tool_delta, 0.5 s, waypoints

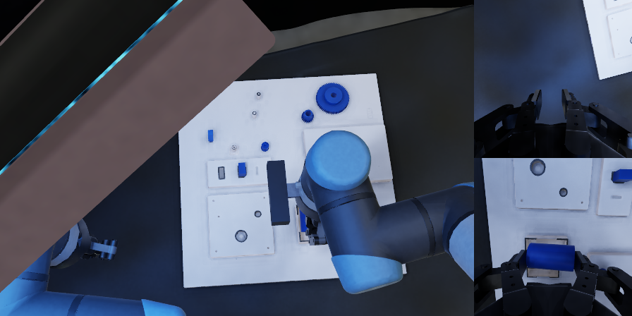R 123 986 246, -1 100 2, -6 -2 100, 56. L -220 860 165, 2 100 10, 98 0 -19, 27. Camera 1058, 0 94 33, 100 0 0

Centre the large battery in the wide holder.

R498495508516499500460 L500500500500500500501
